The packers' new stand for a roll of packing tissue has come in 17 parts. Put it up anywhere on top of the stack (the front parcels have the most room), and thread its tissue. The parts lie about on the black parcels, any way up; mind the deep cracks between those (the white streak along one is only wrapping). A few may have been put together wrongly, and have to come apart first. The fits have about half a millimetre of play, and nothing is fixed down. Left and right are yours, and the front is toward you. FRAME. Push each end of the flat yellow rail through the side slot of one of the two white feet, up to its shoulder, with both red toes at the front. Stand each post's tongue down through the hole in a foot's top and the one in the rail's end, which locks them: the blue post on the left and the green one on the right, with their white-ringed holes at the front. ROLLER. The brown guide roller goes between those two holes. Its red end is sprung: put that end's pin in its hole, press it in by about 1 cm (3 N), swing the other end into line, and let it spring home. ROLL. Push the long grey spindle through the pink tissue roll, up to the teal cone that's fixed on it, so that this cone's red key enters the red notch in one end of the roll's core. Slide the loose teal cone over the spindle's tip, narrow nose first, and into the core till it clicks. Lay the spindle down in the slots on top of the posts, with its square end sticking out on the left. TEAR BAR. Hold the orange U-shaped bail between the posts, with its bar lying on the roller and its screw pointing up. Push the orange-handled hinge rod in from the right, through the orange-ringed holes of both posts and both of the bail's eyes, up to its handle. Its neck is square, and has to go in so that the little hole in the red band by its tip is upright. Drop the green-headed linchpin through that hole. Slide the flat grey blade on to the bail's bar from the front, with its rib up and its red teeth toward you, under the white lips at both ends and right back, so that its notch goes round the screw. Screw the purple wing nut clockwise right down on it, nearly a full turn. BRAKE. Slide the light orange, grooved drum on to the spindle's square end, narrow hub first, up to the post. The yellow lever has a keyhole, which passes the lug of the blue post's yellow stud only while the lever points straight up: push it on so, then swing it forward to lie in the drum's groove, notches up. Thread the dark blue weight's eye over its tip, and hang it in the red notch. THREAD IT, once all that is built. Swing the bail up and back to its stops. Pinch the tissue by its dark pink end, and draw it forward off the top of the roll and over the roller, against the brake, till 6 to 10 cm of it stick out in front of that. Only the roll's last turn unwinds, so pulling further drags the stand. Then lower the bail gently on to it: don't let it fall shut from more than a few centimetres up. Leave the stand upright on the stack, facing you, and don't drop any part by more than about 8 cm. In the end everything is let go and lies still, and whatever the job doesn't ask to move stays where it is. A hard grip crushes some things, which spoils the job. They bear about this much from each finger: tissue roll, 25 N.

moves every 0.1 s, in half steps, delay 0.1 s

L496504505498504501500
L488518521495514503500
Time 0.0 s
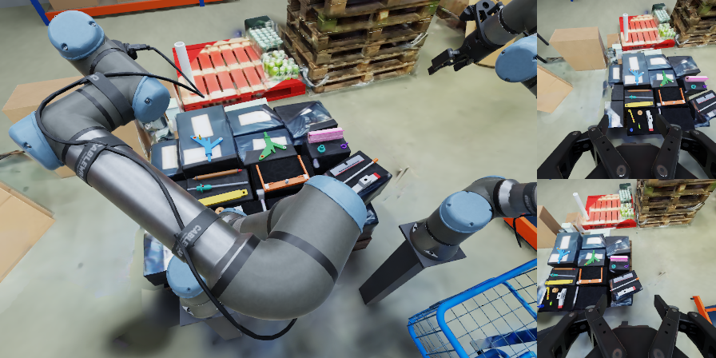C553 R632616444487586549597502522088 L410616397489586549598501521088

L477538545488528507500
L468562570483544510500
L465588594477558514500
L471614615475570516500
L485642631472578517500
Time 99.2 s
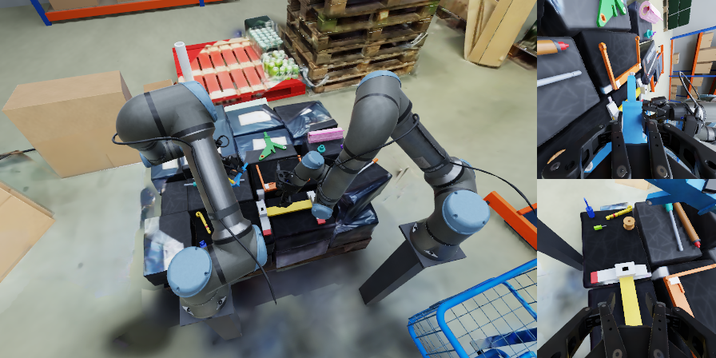C553 R505762418455589499495498600061 L463745445581558487558418495037

L513496485488486499490
L513496483484484498490
L519496476480480496490
L519496476478480496490
L521496477478480496490
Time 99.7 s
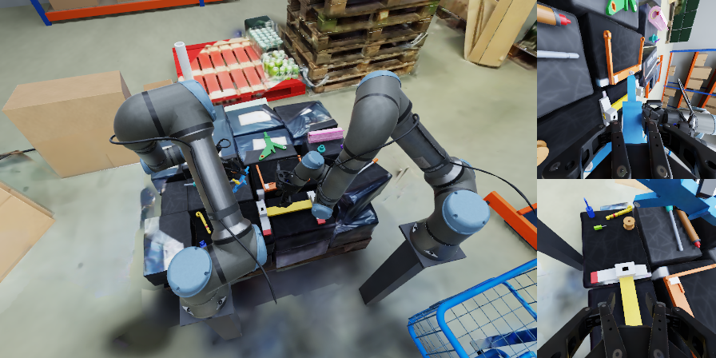C553 R505762418455589499495498600061 L467744440583554490555418514037

L519498478478480496490
L519498478481480494490
L519498478479480494490
L518498480478480496490
L518498480478480496490
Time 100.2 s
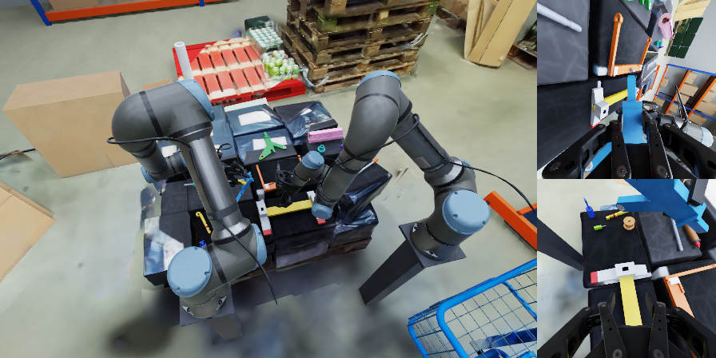C553 R505762418455589499495498600061 L471744435587549495548420536037

L519498478476480495490
L516498480479482494490
L516500480477482493490
L516500480477480493490
L516500482479482494490
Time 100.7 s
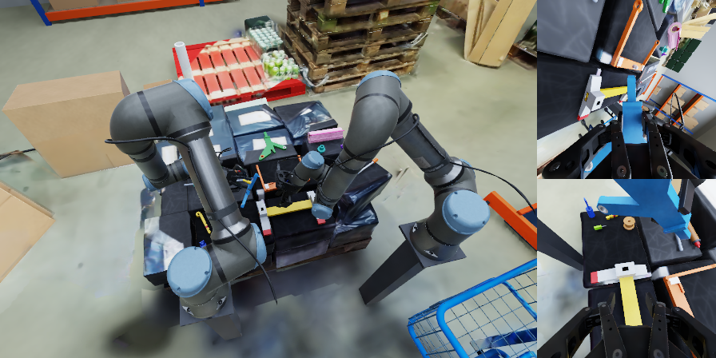C553 R505762418455589499495498600061 L475744430589545499537426557037

L516502482477482493490
L518504480475482493490
L516504482477484493490
L516504482477484493490
L516504482475482493490
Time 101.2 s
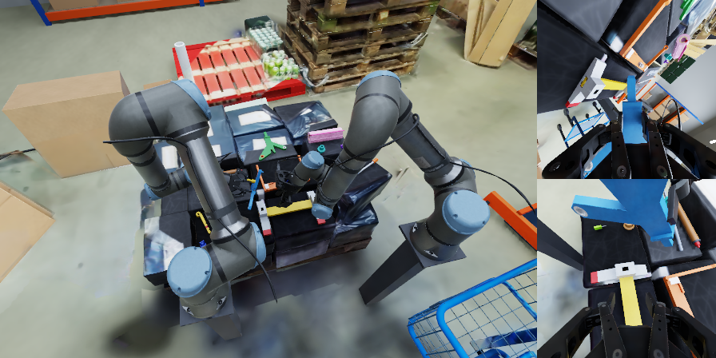C553 R505762418455589499495498600061 L479745426591540504525437574037

L513504483477484493490
L513504485479484494490
L513504485477484493490
L513506485477484491490
L510506486477486491490
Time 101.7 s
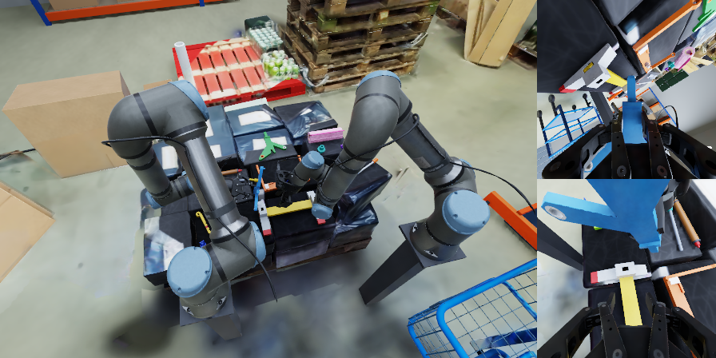C553 R505762418455589499495498600061 L483746422593537509511451587037

L510506488479486492490
L512506487477486493490
L507504491487490496490
L506504493487490494490
L506504493485490494490
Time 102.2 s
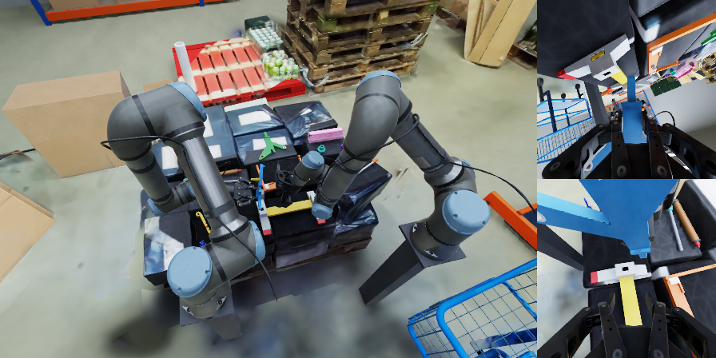C553 R505762418455589499495498600061 L485747419593533513500464593037

L509506492481488493490
L507504491483490495490
L504504495489494495490
L503504497491494495490
L503504497491494495490
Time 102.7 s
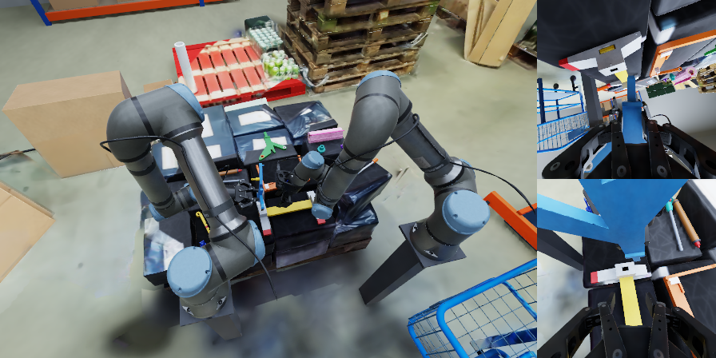C553 R505762418455589499495498600061 L486748418594530516492476597037

L504504495488492497490
L504504495488494497490
L504504495489494495490
L503504497491494495490
L503502497491494495490
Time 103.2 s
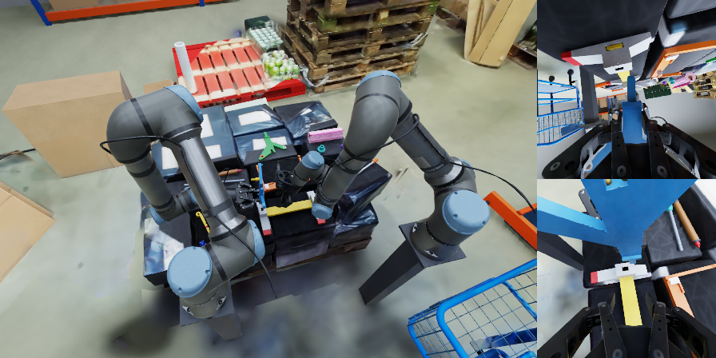C553 R505762418455589499495498600061 L487749417594529518486484598037

L503502497492494498490
L502504499490496497490
L502504499490496497490
L502504499491496495490
L503504497493494496490
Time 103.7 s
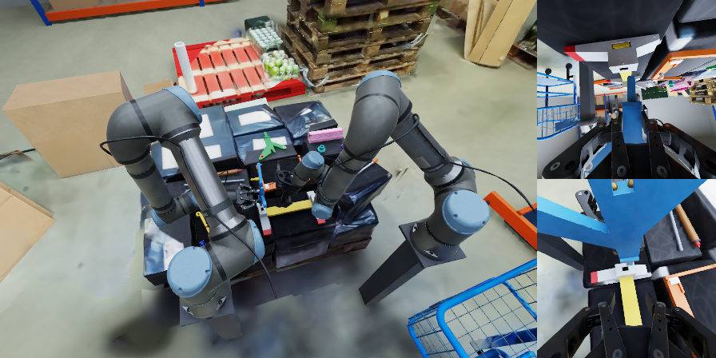C553 R505762418455589499495498600061 L488750416594528520482491598037

L503504497493494496490
L503504497491494495490
L503504497491496495490
L501502498492496498490
hold
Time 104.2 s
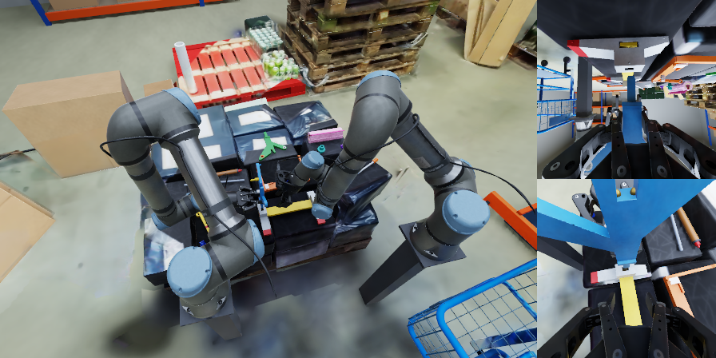C553 R505762418455589499495498600061 L488750415594526522478498598037

hold
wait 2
L500502500
L500504500
L500506500501500498490
L498506499
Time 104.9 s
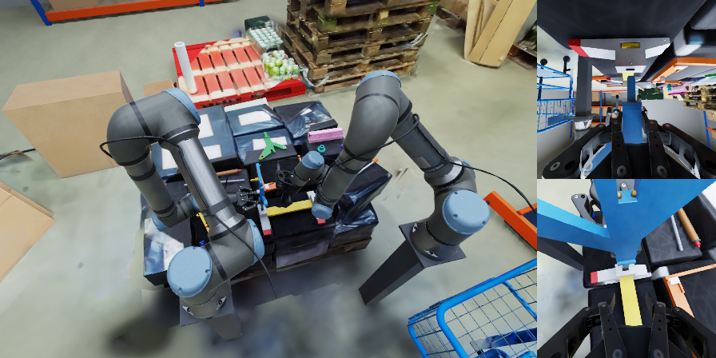C553 R505762418455589499495498600061 L488751415594526522477499597037

L498506499
L500506500
L501508498
L501508498501502498490
L501508498
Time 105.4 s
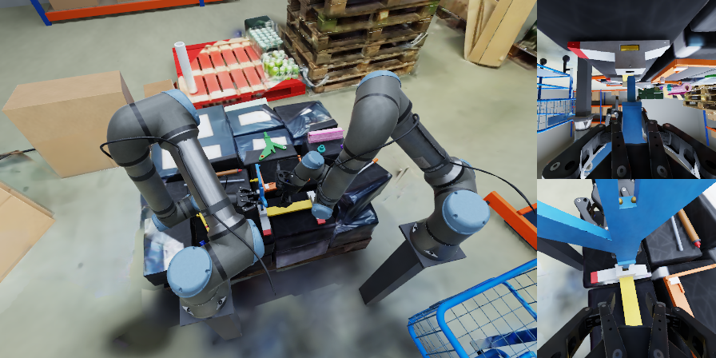C553 R505762418455589499495498600061 L488752415594525522477499597037

L500506500
L501506498
L501504498
hold
hold
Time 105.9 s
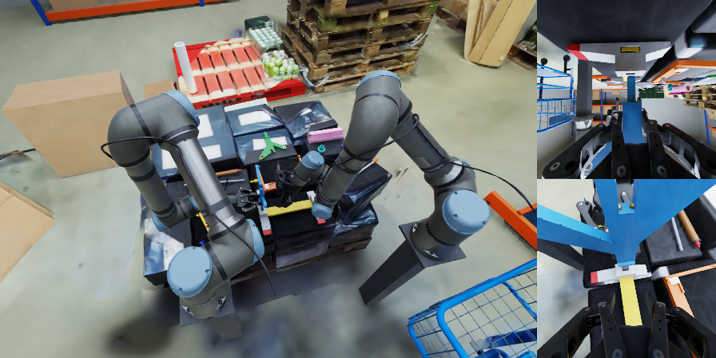C553 R505762418455589499495498600061 L488753415595524521478499598037

hold
hold
L501502498
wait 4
L500504500
L500508500
L500510500
L500510500
L500510500
L499510502
L499516502
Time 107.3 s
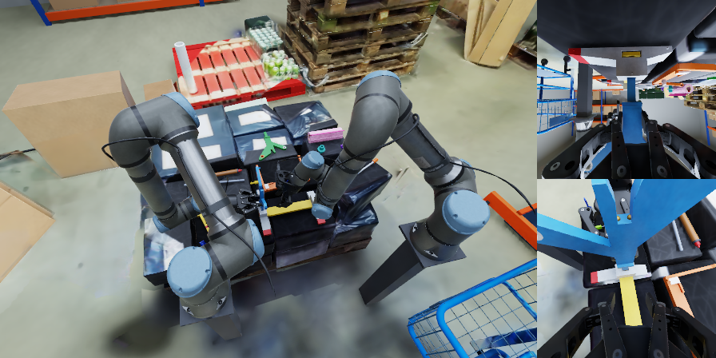C553 R505762418455589499495498600061 L488755415595524521478499598037

L500520500
L500516500
L500512500
L500514500
L500514500
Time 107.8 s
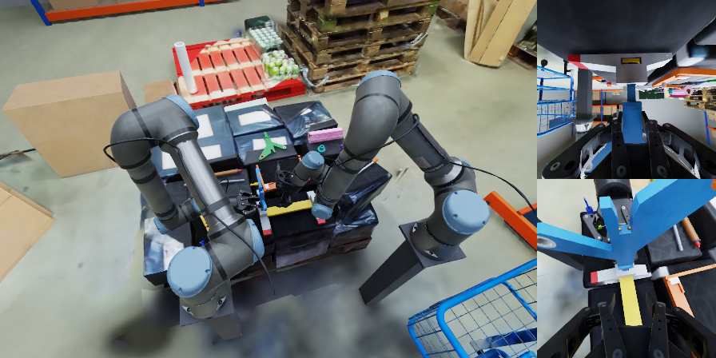C553 R505762418455589499495498600061 L488759415595524521478499598037

L500514500
L500512500
L500514500
L500510500
L500510500
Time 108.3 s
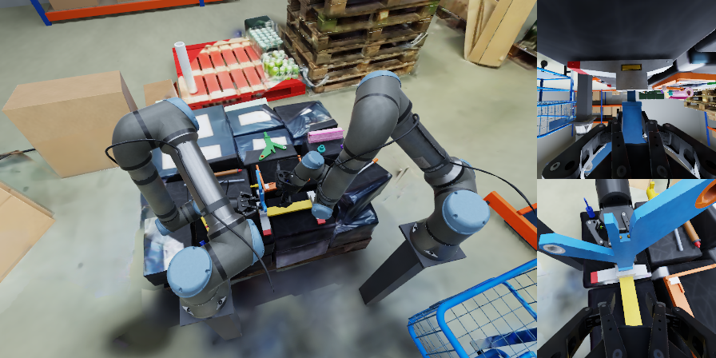C553 R505762418455589499495498600061 L488762415595524521478499598037

L500510500
L500510500
L500508500
L500508500
L500506500
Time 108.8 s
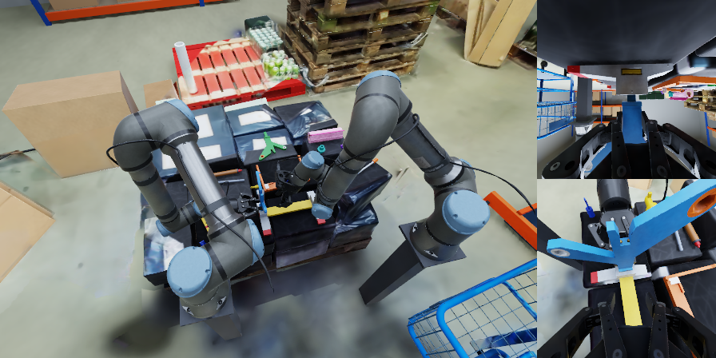C553 R505762418455589499495498600061 L488764415595524521478499598037

L500506500
L500504500
L500506500
L500506500
L500508500
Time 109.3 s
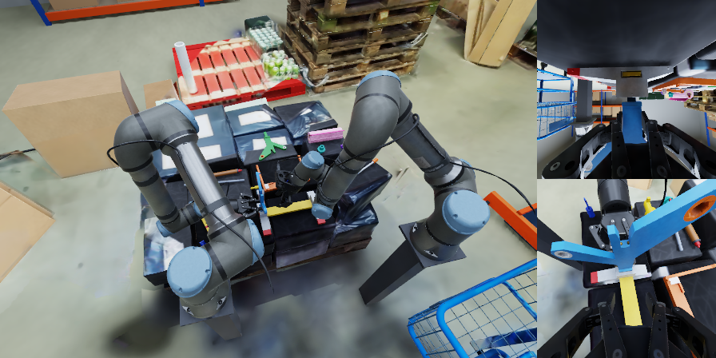C553 R505762418455589499495498600061 L488765415595524521478499598037

L500506500
L500506500
L500506500
L500504500
L500504500
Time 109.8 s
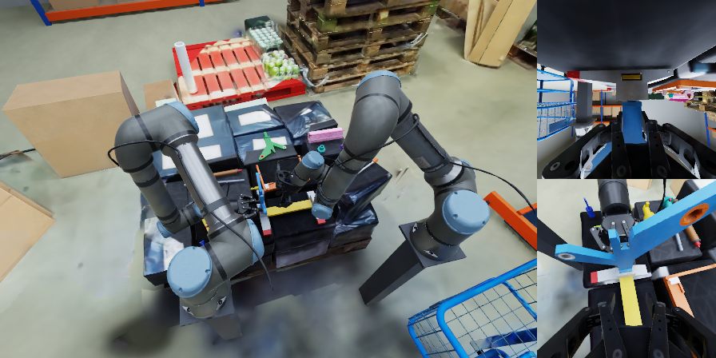C553 R505762418455589499495498600061 L488766415595524521478499598037

hold
L500504500
L500504500
hold
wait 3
L500500500500500500515
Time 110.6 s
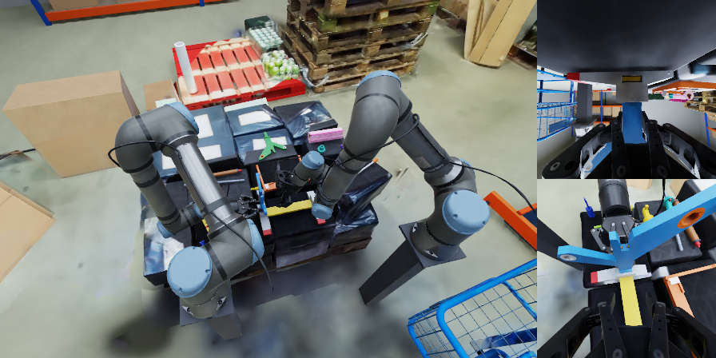C553 R505762418455589499495498600061 L488767415595524521478499598037

L500500500500500500515
L500500500500500500515
L500500500500500500510
hold
hold
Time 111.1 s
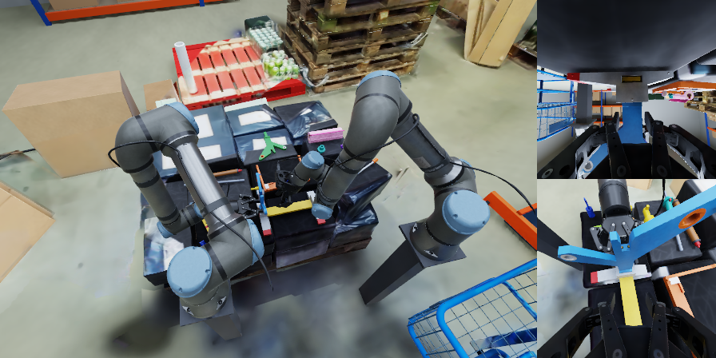C553 R505762418455589499495498600061 L488767415595524521478499598052

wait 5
L490498497
L481496494
L478494496
L480494496
L482494497
L480494496
